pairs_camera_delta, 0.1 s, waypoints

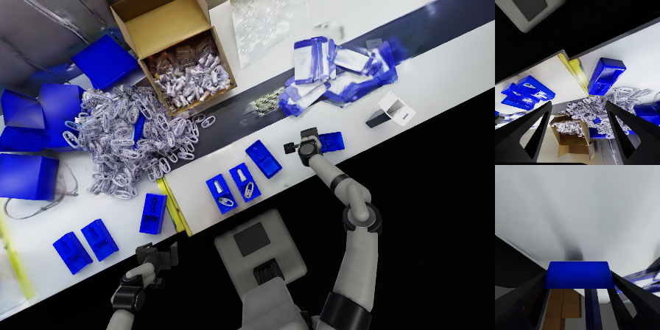R 286 -85 1041, 37 2 93, -19 -98 10, 80. L -308 294 877, -1 -28 96, -100 2 0, 89. Camera 1079, 0 -11 -99

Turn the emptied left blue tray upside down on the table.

R: position x=-4 y=+7 z=+23 rotation rx=-1.8 ry=-6.5 rz=+0.9 grip=-3 | L: position x=+0 y=-1 z=+0 rotation rx=+0.1 ry=+0.0 rz=+0.1 grip=+1
